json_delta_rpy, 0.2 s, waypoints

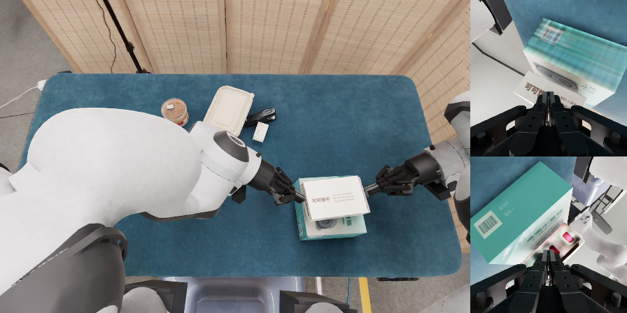R 364 -348 138, -39 83 -41, -73 0 69, 1. L 328 -147 144, -27 -85 -46, 86 1 -51, 1. Camera 148 10 847, 37 2 -93, 8 -100 1

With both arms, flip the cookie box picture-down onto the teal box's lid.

{"right": {"position": {"x": -18.0, "y": -3.2, "z": -12.5}, "rotation": {"roll": 1.0, "pitch": 0.2, "yaw": 0.9}, "grip": 0.00}, "left": {"position": {"x": 12.6, "y": -10.3, "z": -16.9}, "rotation": {"roll": 0.3, "pitch": -0.6, "yaw": 0.6}, "grip": 0.00}}
